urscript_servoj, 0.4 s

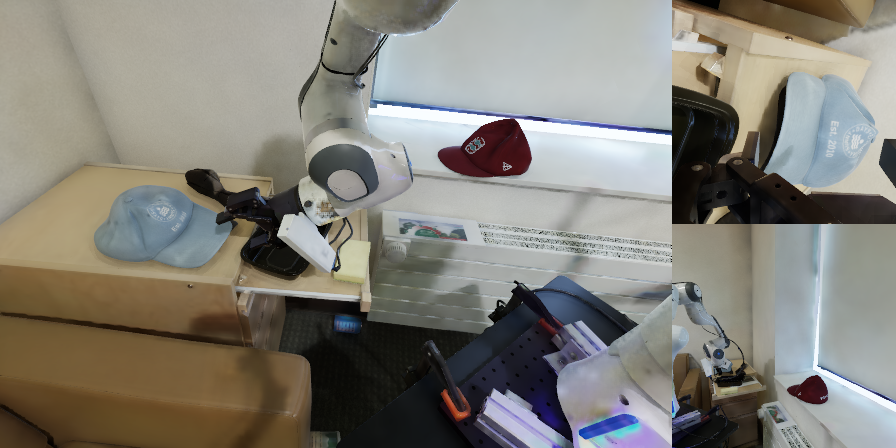R joints 40 36 -19 -127 140 131 -82, 561 289 85, 52 67 -53, 12 56 82, 86. Camera 81 410 506, 62 -46 -64, -55 -83 7
servoj([0.7009, 0.6250, -0.3307, -2.2183, 2.4378, 2.2887, -1.4277])
rq_move(0)

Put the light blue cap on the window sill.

servoj([0.7041, 0.6371, -0.3285, -2.2018, 2.4569, 2.2894, -1.4422])
